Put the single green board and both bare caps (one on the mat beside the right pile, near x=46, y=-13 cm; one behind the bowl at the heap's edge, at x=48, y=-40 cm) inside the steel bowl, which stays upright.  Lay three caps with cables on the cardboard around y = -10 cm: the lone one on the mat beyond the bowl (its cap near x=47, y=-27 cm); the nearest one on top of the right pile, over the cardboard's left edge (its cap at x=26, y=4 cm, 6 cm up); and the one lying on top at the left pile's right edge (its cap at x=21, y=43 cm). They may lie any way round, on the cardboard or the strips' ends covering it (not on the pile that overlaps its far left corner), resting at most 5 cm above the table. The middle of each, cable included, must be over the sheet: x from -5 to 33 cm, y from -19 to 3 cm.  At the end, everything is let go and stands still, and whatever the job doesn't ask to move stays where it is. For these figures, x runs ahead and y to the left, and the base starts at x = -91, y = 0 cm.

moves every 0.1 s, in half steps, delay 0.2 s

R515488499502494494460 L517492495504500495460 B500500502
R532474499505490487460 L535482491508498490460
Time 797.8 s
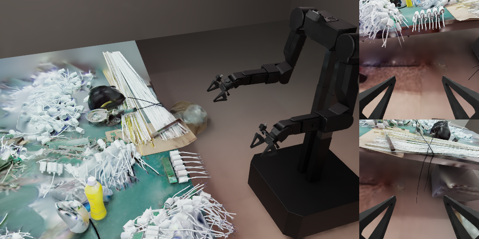C535 R546791731418553480468486594099e655768775 L594793603425555464467516593099e706768636

R550442503507484486460 L559452476509496486460
R568430500509478480479 L582442467511494481473
R574420501509478480495 L589428464511494481489
R571416497509476482500 L590424466513496481500
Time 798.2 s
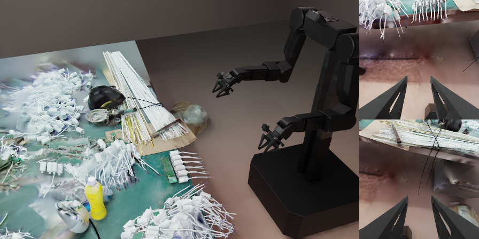C535 R554787731429566476458487590045e656767779 L603791602434568469468512594044e710767633

R572418495509476482500 L588422465511496481500
R570422499511476481500 L591426464510496478500
R570420495509476482500 L590428468512496479500
R565418495508476484500 L592430467512494477500
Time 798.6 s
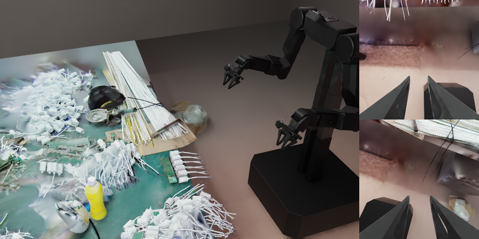C535 R570774731450581471441492580042e653763789 L622779597450584478467505594037e720762625

R568418492509476482500e349338676 L592432467512494477500e588356329
R572428513523468483500e331294667 L596432462506500472500
R545454505517474495500 L565460472493508478500
R523486489504488501500 L513488500497504497500e512466477
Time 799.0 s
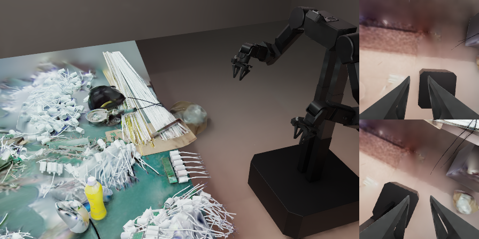C535 R584759731471591469430502572042e637747807 L640766591467594490462496592037e730747606

R520512486498496495500 L498510518e501502503
R514510490 L502506511
R513512492 L502502507
R513510492 L502502507
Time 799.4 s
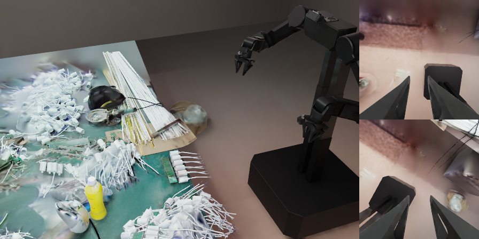C535 R586753731472592472425498566042e626732815 L646762588472595488463501593037e736733594

R509508493 L501502504
R506504496
R503502497
hold
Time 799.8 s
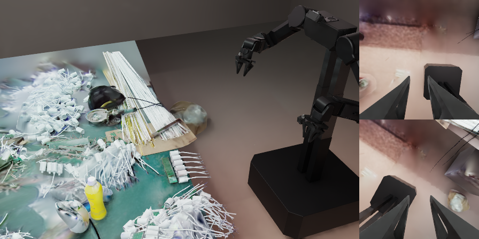C535 R587755730474592471425499566042e627733815 L646762589472595488463501593037e736733594

hold
B505499500
B510498501
B515497502
B518497502
B520496502
B520496502
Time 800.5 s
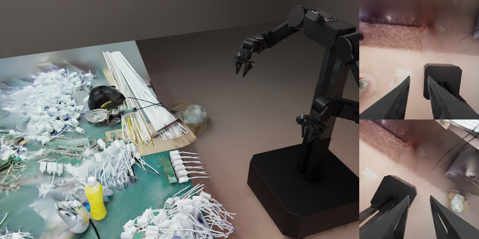C535 R586755730474592471425499566042e625733814 L644763589472595488463501593037e735733594

B520496502
B520496502
B520496503
B520496503
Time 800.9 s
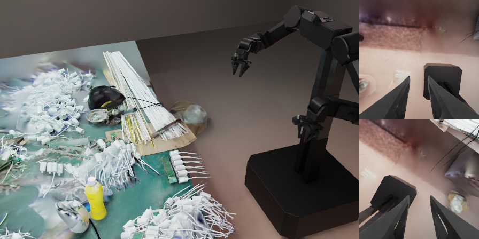C535 R581755729474592471424499565042e620733813 L640763588472595488463501593037e730733593

B520495503
B520495502
B520495502
B520496503
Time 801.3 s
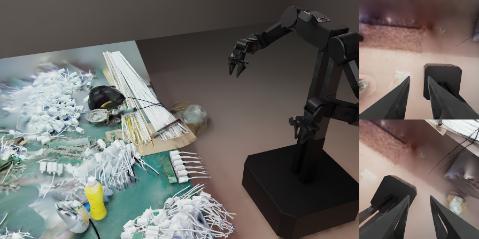C535 R576755727474592471424499565042e615733812 L636763586472595488463501593037e726733592

B519496503
B519496503
B519496502
B520496502
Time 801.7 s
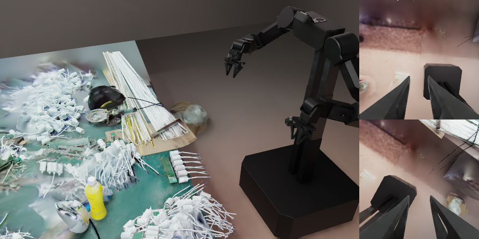C535 R572755726474592471424499565042e609733811 L631763585472595488462501593037e722733591

B520496502
B520495503
B520495503
B520495503
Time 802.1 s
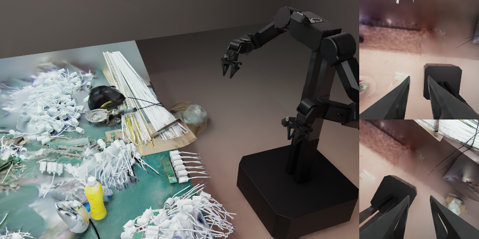C535 R567755724475592470423499564042e604733809 L627763584472595488462501592037e718733591

B520496503
B520496502
B520496502
B520496502
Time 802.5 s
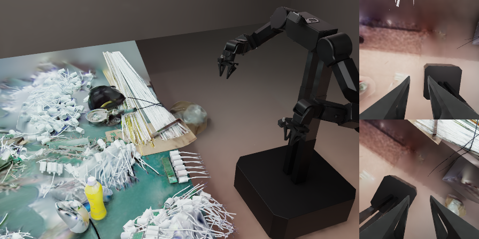C535 R562755723475592470423499564042e600733808 L624763583472595487461501592037e714733590

B520496503
B520496503
B519495503
B519495503
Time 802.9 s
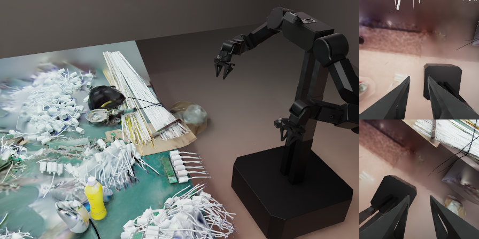C535 R557755721475592470423499563042e594733807 L619763582472595487461501592037e709733589

B519495502
B520496502
B520496502
B520496503
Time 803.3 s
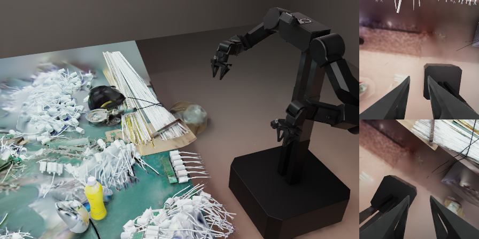C535 R553755720475592470422499563042e589733805 L615763581472595487460501592037e706733588

B520496503
B520496503
B520496502
B520495502
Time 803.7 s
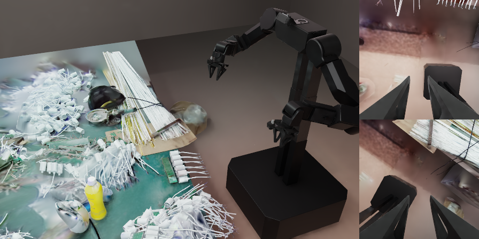C535 R547755718475592470422499563042e583733804 L611763579472595487460501592037e701733587

B520495503
B519495503
B519496503
B519496502
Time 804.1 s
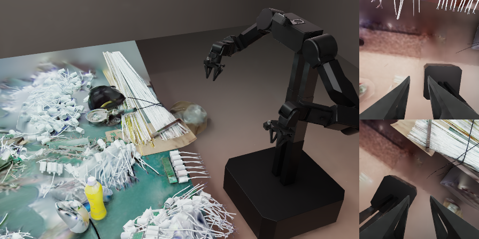C535 R543755716475592470422499562042e578733802 L607763578472595487459501591037e697733587

B520496502
B520496502
B520496503
B520495503
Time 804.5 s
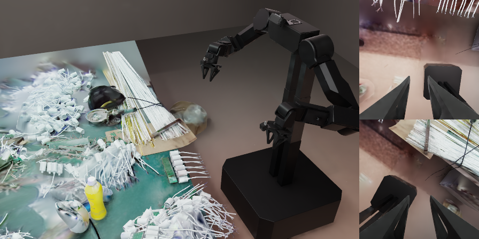C535 R538755715475592470421499562042e573733801 L603763576472595487459501591037e693733586

B520495503
B520495503
B520496502
B520496502
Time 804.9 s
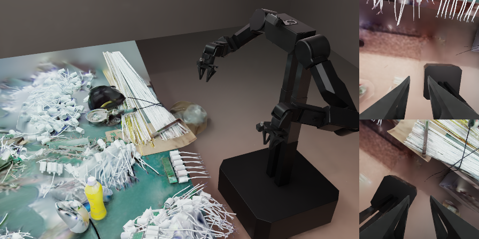C535 R533755713476592470421499561042e568733799 L598763575472595487458501591037e689733585

B520496503
B519496503
B519496503
B519495503
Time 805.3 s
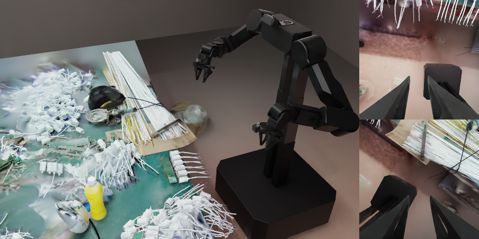C535 R528755711476592469421499561042e562733798 L594763574472595487458501591037e684733584

B520495502
B520495502
B520496502
B520496503
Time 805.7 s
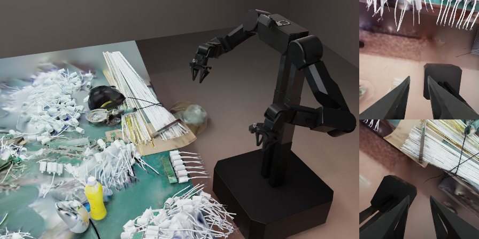C535 R524755710476592469420499561042e558733797 L591763572472595486458501591037e681733583

B520496503
B520496503
B520495503
B520495502
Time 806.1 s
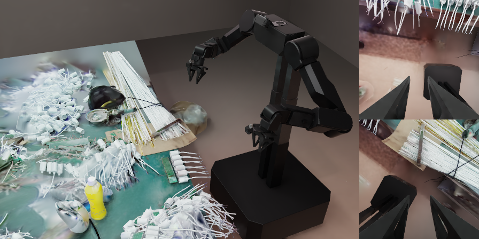C535 R519755708476592469420499560042e552733795 L586763571473595486457501590037e676733582

B520495502
B519496502
B519496503
B519496503
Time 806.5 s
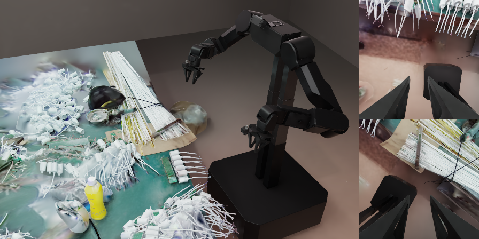C535 R514755706476592469420499560042e547733793 L583763570473595486457501590037e672733581

B520496503
B520496502
B520495502
B520495503
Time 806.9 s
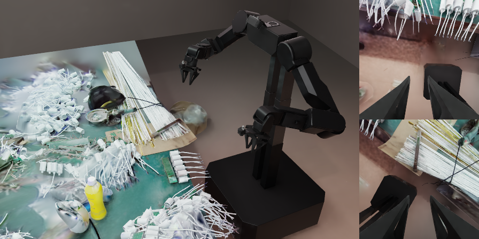C535 R509755704476592469420499559042e542733791 L578763568473595486456501590037e668733580

B520495503
B520496503
B520496502
B519496502
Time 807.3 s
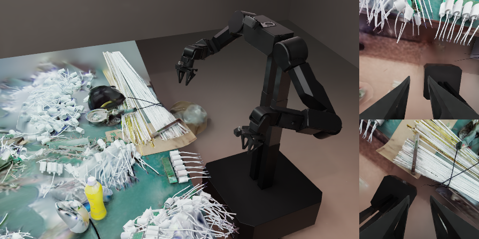C535 R504755702477592469419499559042e536733790 L574763567473595486456501590037e664733579

B519496503
B519495503
B520495503
B520495502
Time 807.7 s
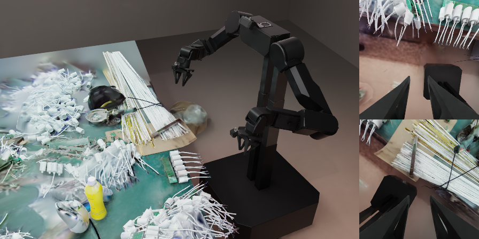C535 R500755701477592469419499559042e532733788 L570763565473595486455501589037e660733578

B520496502
B520496502
B520496503
B520496503
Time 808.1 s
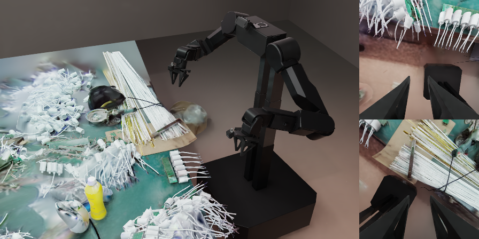C535 R495755699477592469419499558042e526733787 L566763564473595486455501589037e656733577

B520495503
B520495503
B519495502
B519496502
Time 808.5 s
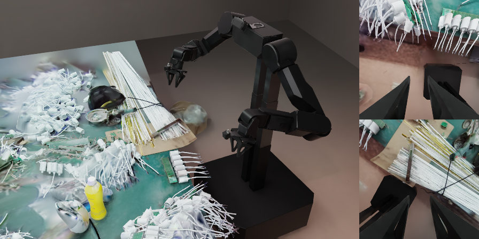C535 R490755697477592468418499558042e521733785 L562763562473595485454501589037e652733576

B519496502
B520496503
B520496503
B520495503
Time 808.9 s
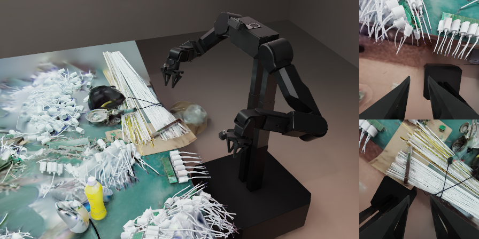C535 R486755695477592468418499557042e516733783 L558763561473595485454501589037e648733575

B520495502
B520495502
B520496502
B520496503
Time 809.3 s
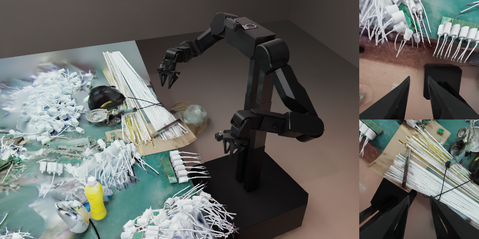C535 R481755693477592468418499557042e511733781 L554763559473595485454501589037e643733574

B519496503
B519496503
B519495503
B520495502
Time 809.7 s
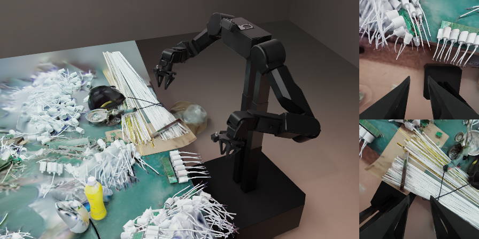C535 R476755691478592468418499557042e505733779 L550763557473595485453501588037e639733572

B520495502
B520496502
B520496503
B520496503
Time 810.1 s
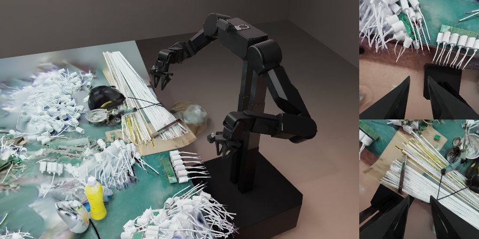C535 R472755689478592468417499556042e500733778 L546763556473595485453501588037e635733571

B520496503
B519495503
B519495502
B519495502
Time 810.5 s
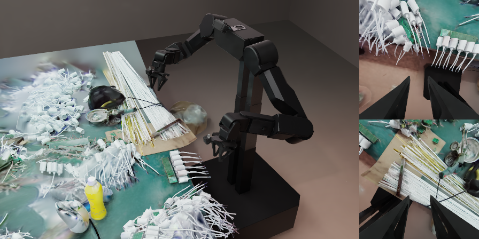C535 R467755687478592468417499556042e495733776 L542763554473595485452501588037e631733570

B520496502
B520496503
B520496503
B520496503
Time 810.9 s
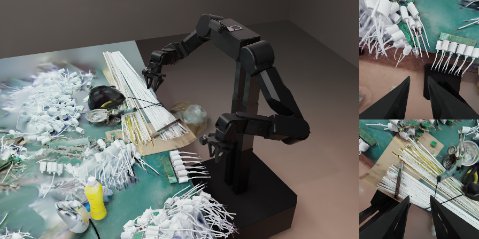C535 R462755685478592468417499555042e490733774 L538763552473595485452501588037e627733569

B520495503
B520495502
B519495502
B519496503
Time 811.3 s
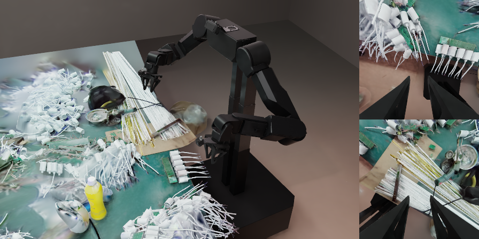C535 R458755683478592468416499555042e485733772 L534763551473595484451501587037e623733568

B519496503
B520496503
B520496502
B520495502
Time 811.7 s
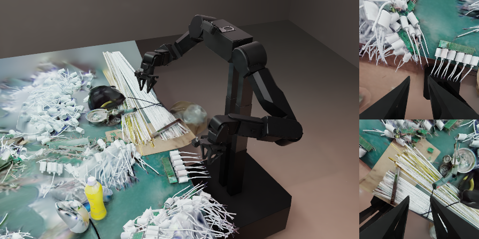C535 R453755681478592468416499554042e480733770 L530763549474595484451501587037e619733566

B520495503
B520495503
B520495502
B519496502
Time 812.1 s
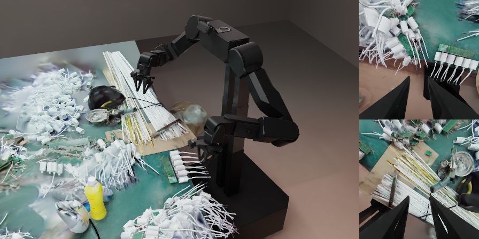C535 R449755679478592467416499554042e476733768 L526763547474595484451501587037e615733565

B519496502
B519496503
B520496503
B520495503
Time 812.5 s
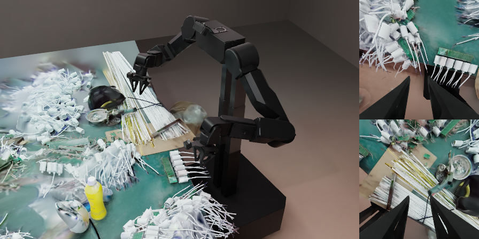C535 R444755677479592467416499554042e471733766 L522763546474595484450501587037e611733564

B520495503
B520495502
B520496502
B519496503
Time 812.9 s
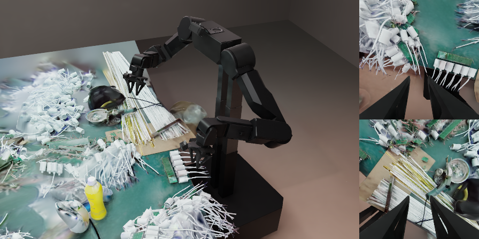C535 R439755674479592467415499553042e465733764 L518763544474595484450501586037e607733562

B519496503
B519496503
B520496502
B520495503
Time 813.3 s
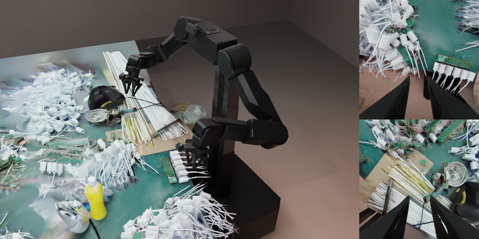C535 R435755672479592467415499553042e460733762 L514763542474595484449501586037e603733561

B520495503
B520495502
B520496502
B519496503
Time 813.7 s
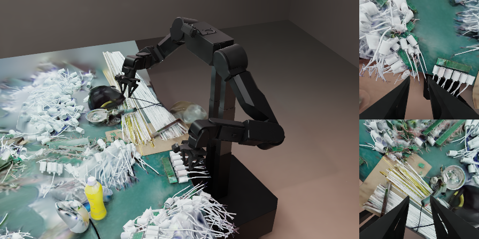C535 R430755670479592467415499552042e455733760 L510763540474595484449501586037e599733560

B519496503
B519496503
B520496502
B520496502
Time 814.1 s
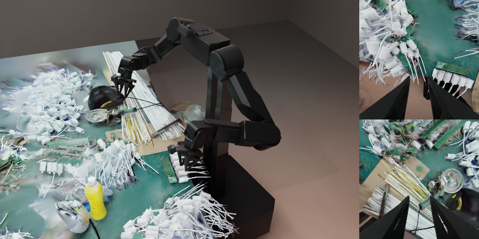C535 R426755668479592467415499552042e450733758 L506763538474595484448501586037e595733558

B520496503
B515496502
B510497501
B505498501
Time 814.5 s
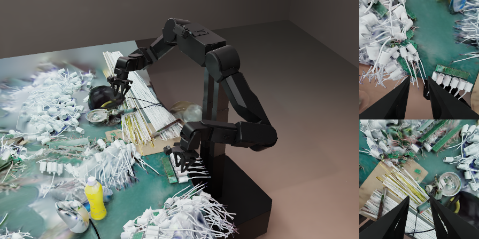C535 R421755666479592467414499552042e445733756 L502763537474595483448501585037e591733557

hold
hold
hold
R495516493504490500500 L496506495498490499500
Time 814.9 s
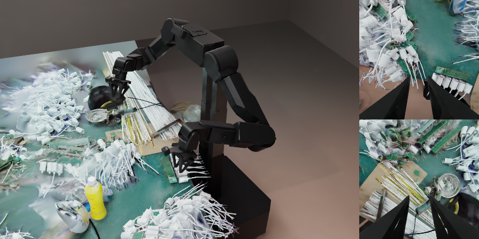C535 R419755665480592467414499551042e443733755 L501763536474595483448501585037e589733557

R493532484507478499500 L489514491494480499500
R484550479510472499500e459466491 L479518497496476500500e467504481
R476558477513470498500e451458486 L478524499498474499500e463496472
R468560491520470502500 L482522487492476493500
R468562487516472500500 L483518481491474495500
